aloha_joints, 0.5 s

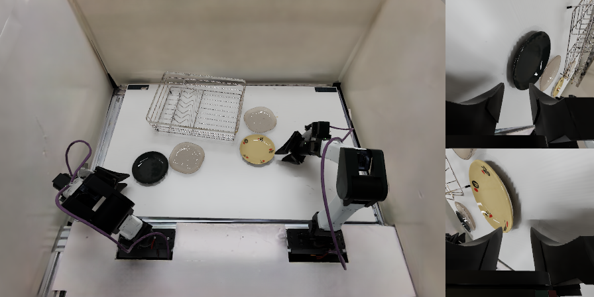R joints -4 97 46 -11 -33 34, 334 -220 42, 45 51 -74, -32 -68 -66, 43. L joints 61 80 35 -30 47 -7, 211 418 58, 72 -21 -67, 56 -39 73, 42. Camera -172 21 943, 51 1 -86, 0 -100 -1
[1.065, 1.402, 0.605, -0.522, 0.818, -0.125, 0.49, -0.066, 1.685, 0.806, -0.185, -0.574, 0.592, 0.50]

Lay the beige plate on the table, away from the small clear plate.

[1.048, 1.422, 0.571, -0.536, 0.857, -0.047, 0.50, -0.071, 1.685, 0.797, -0.113, -0.640, 0.593, 0.50]
